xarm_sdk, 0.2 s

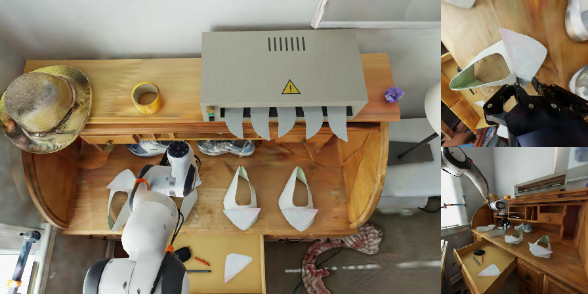R 606 55 196, -7 -1 -100, 98 -21 -6, 40. Camera 335 -145 1435, 34 8 -94, 16 -99 -2
arm.set_servo_cartesian([605.8, 55.4, 195.8, -176.3, 1.5, 78.2])
arm.set_gripper_position(379)

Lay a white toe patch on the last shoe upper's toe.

arm.set_servo_cartesian([606.0, 54.1, 199.1, -176.6, 1.3, 77.8])
arm.set_gripper_position(2)
